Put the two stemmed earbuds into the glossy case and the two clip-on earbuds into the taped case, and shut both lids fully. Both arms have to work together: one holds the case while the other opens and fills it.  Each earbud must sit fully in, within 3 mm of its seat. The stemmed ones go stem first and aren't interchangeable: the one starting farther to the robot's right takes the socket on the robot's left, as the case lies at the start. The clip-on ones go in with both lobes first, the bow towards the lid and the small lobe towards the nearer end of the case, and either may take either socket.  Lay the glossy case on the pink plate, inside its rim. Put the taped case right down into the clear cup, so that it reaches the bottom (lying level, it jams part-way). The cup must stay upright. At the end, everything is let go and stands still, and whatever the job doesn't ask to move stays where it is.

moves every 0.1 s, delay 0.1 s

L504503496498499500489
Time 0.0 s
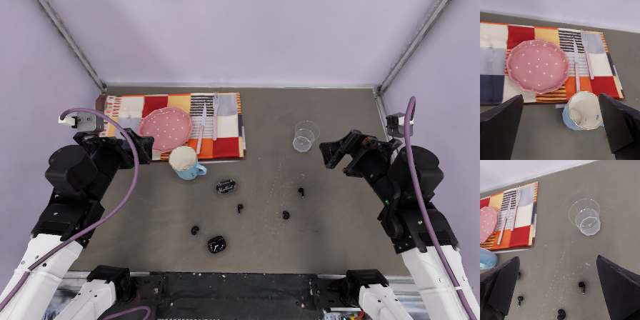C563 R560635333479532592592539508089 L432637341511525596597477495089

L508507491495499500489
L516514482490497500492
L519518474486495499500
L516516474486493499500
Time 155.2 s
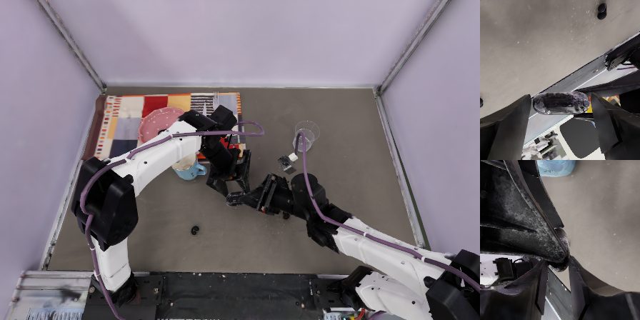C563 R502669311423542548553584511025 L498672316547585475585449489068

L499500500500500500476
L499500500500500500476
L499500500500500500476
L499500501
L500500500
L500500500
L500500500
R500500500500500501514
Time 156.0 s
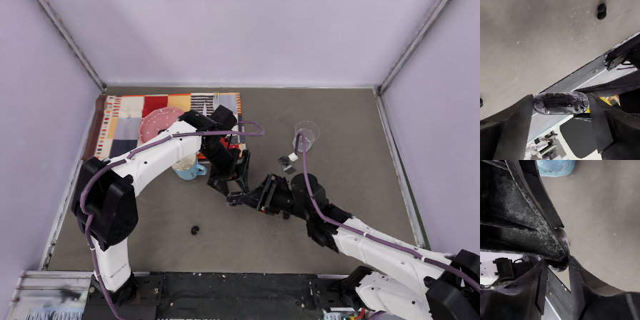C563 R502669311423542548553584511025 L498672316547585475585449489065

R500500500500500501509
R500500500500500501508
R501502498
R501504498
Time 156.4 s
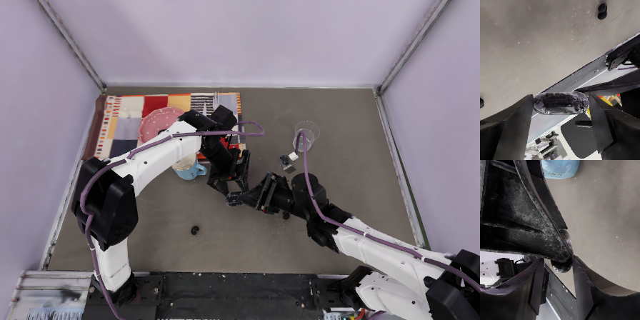C563 R502668311423540549552585512034 L498672316547585475585449488065

R501504498
R501504498
R502504498
R502504498
R501504498499501499500
R500504497500502499500
R498505497502505500500
R497506497503506501500
R496505496504506501500
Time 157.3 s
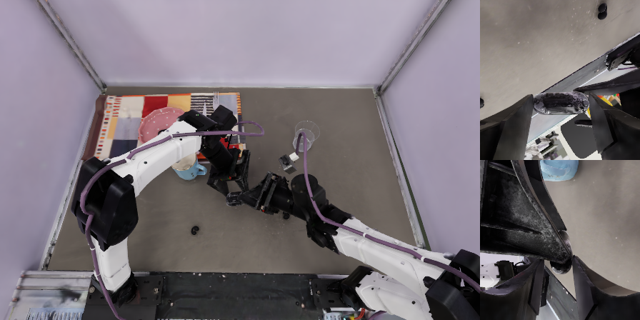C563 R501668311424540551552585511034 L498672316547585475585449488065

R497502499504506501500
R499500501503505501500
R500500501502503500500
R501502500
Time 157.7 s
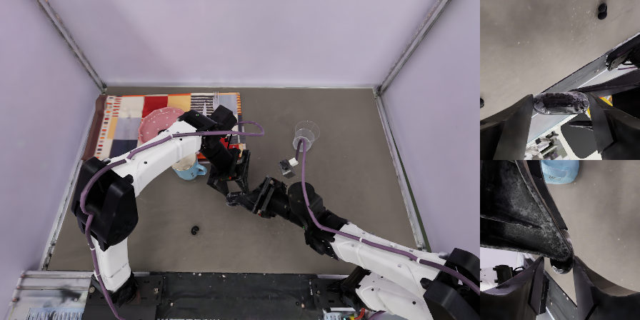C563 R500669311425538555552585512034 L498672316547585475585449488065

R501502499
R500502498
R500502497
R500502497
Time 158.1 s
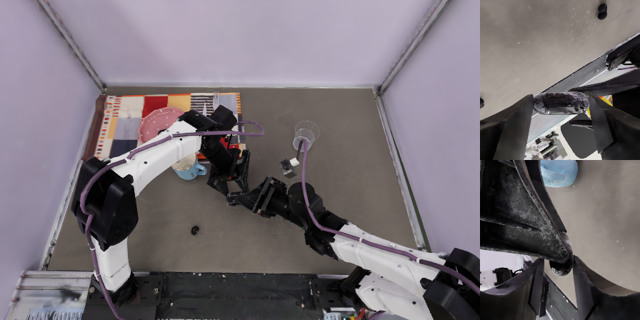C563 R500669311427538557552585511034 L498672316547585475585449488065

R500501498
hold
hold
hold
R500499500500500501476
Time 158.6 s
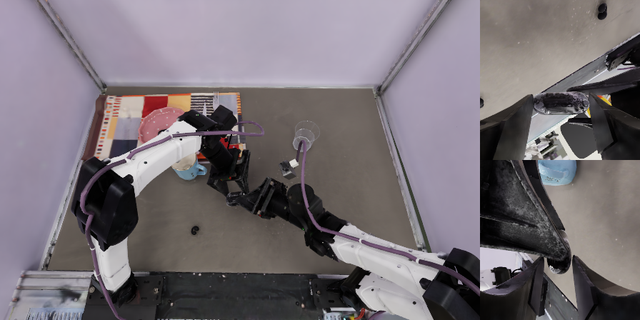C563 R500670311427538556553584511034 L498672316547585475585449488065

R500499500500500501476
R500499500500500501483
R499499500500500501486
R500499500500500501486
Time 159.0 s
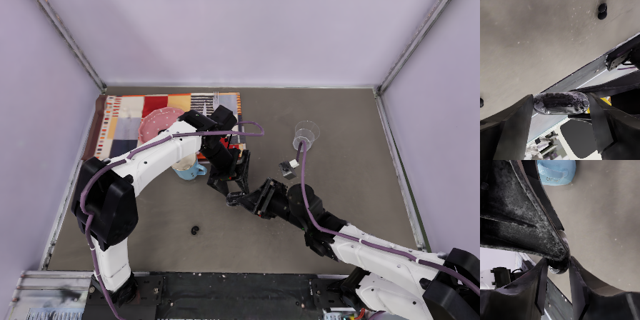C563 R501670311427538556553584511025 L498672316547585475585449488065

R500499500500500501486
hold
hold
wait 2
L500500500499500500514
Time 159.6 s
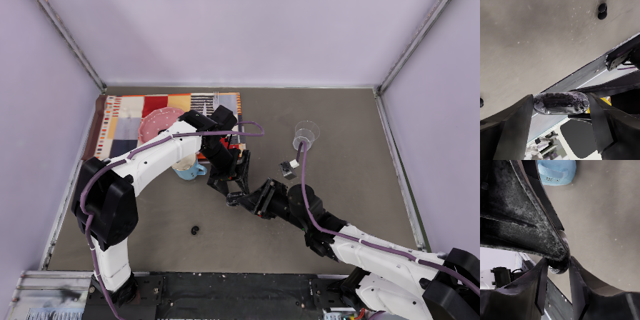C563 R501670310427538557553584512025 L498672316547585475585449488065

L500500500499500500508
L500500500500500500507
hold
hold
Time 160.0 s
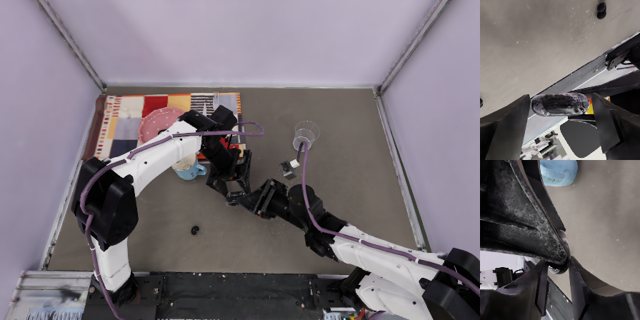C563 R500669311427537557552585511025 L498672316547585475585449488073

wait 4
L499501502
L500501503
L500500502
hold
hold
L500501502
L500501502
L500501502
hold
L500502501
L500502500
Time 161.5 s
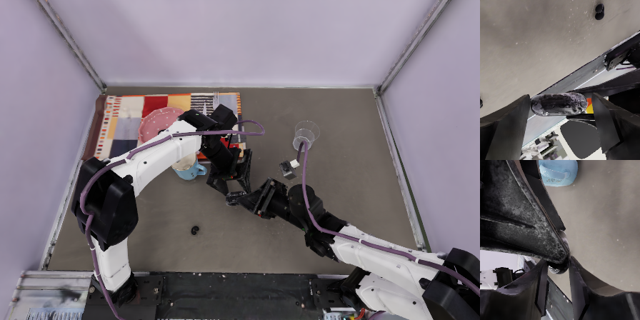C563 R500669311427537557551585511025 L499672316548584476585449488073

L499503500
hold
hold
hold
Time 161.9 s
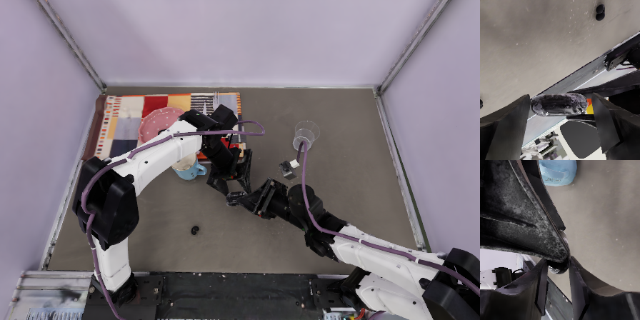C563 R501670311427538557552585511025 L499672316547585475585449488073

L499501500500500500467
L499501500500500501467
L500500500499500500477
L500500499499500500478
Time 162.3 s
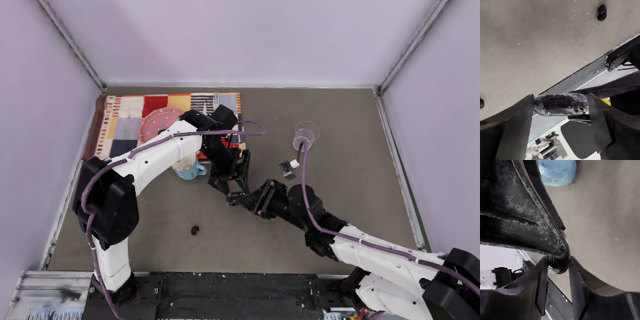C563 R501670311427538557552585511025 L499672316547585476585449488063

L501500500499500500478
hold
hold
hold
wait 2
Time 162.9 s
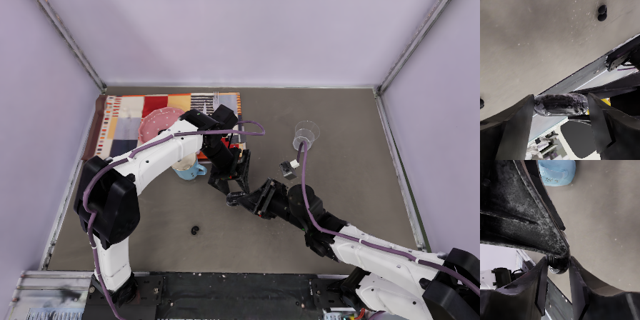C563 R501670311427538557552585511025 L499673316547585475586450488063

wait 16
R499499500502498500490
R499499500505497499490
R499500499510494499490
R499501498516490498490
R500502497520488498490
R501502496523486498490
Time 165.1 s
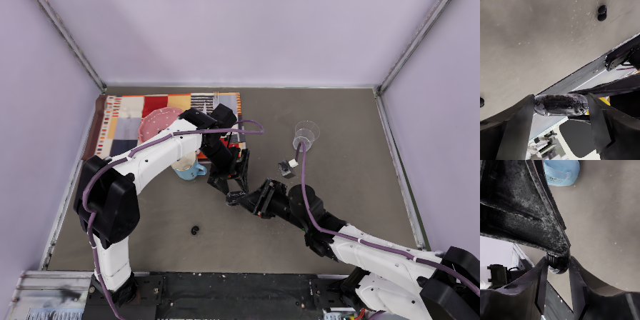C563 R500669311425535556553583520025 L498672317547585475586450489062

R501503496525486498490
R501503495526485497490
R501503496526485497490
R502503496526485497490
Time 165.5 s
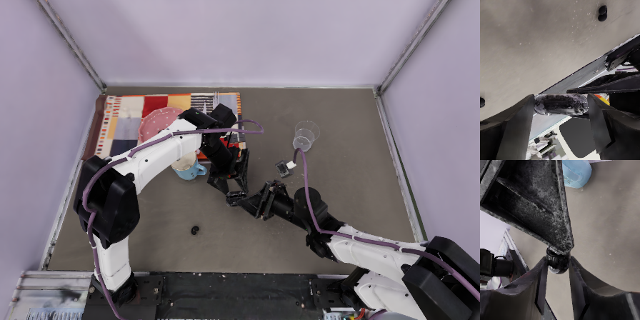C563 R500670310418525552550575543025 L498672317547585475586450489062

R502503496526485497490
R502503495526485497490 L501500498
R503503495527486497490 L501500498
R503503496527486497490 L501500498
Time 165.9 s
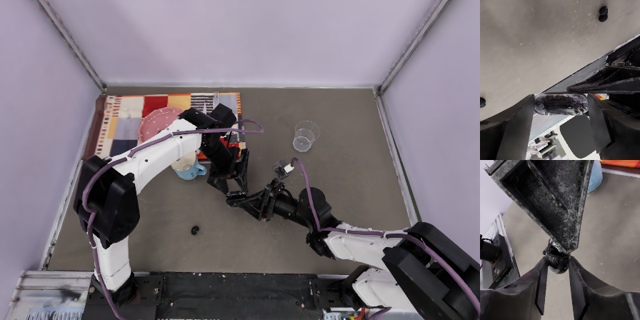C563 R501671310412516544544562565025 L498672317546585475586450489062

R503503496527486497490 L501500498
R503503496526486497490 L501500498
R503503496526486497490 L501500498
R503503497526486497490 L501500498
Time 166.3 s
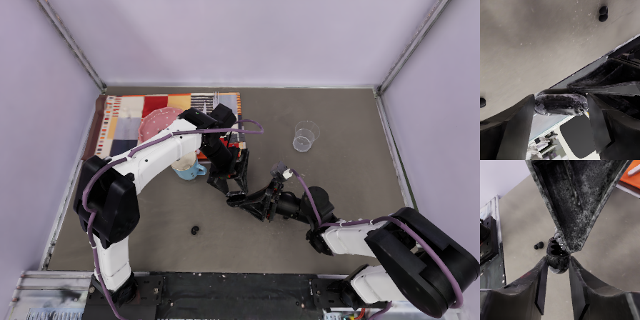C563 R501671310407509534535544583025 L498672317546585475586450489062

R503503497526486497490
R502503498526486497490
R501503499526486497490
R501503500525486497490
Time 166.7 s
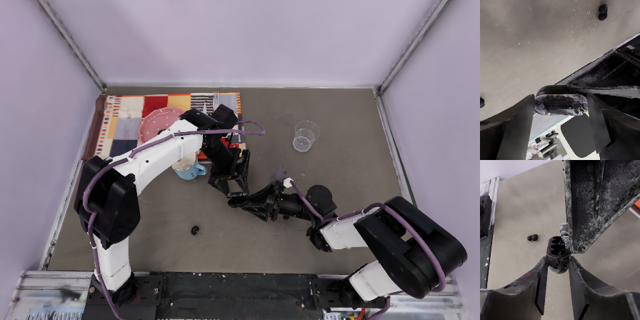C563 R502672309403505524525525593025 L498672316546585475586450488062

R501503501525487497490
R501503502524487497490
R500502502520490498490 L499499502
R500502503515492498490 L499499502
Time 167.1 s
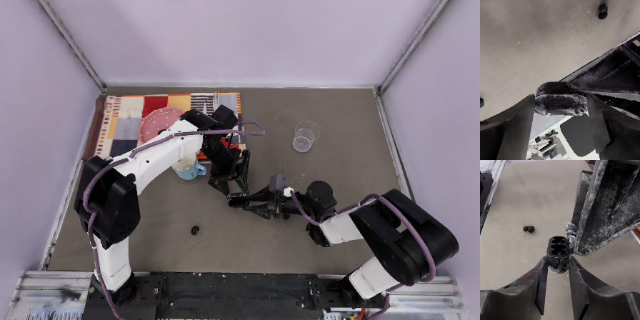C563 R502672309401503511511500599025 L498673316546585474586450488061

R500501503509496499490 L499499502
R499501503505498499490 L499499502
R499501503 L499499502
R499501503 L499499502
